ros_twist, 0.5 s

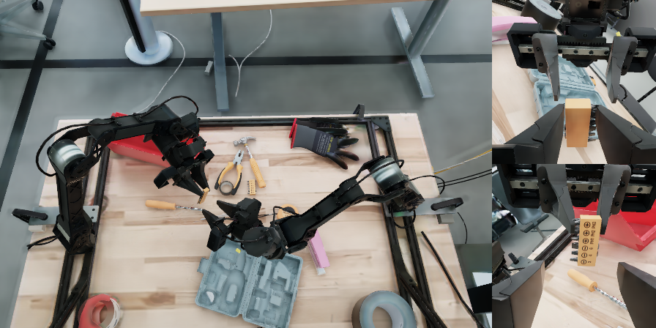R 5 82 149, 69 71 -15, 55 -65 -52, 51. L 55 105 162, -83 -50 -25, -55 64 54, 25. Camera -323 53 1052, 44 -7 -89, -14 -99 1

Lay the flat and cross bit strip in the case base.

right_twist: {linear: {x: -0.002, y: 0.003, z: 0.000}, angular: {x: 0.02, y: 0.03, z: -0.01}}
right_gripper: {position: 0.050}
left_twist: {linear: {x: -0.004, y: -0.002, z: 0.005}, angular: {x: -0.04, y: 0.07, z: 0.05}}
left_gripper: {position: 0.000}
